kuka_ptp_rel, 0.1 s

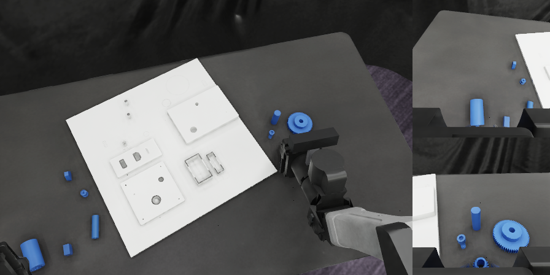R joints -5 101 29 50 0 0, 412 -288 14, 92 -9 -38, -9 -100 0, 30. L joints 11 61 44 -23 2 2, 297 303 132, 76 11 -64, 14 -99 0, 32. Camera 159 -2 780, 40 -13 -91, -29 -96 1

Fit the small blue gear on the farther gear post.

R: PTP_REL {A1 0.03, A2 -0.01, A3 0.07, A4 -0.03, A5 0.11, A6 0.04}
R: GRIP(29.6)
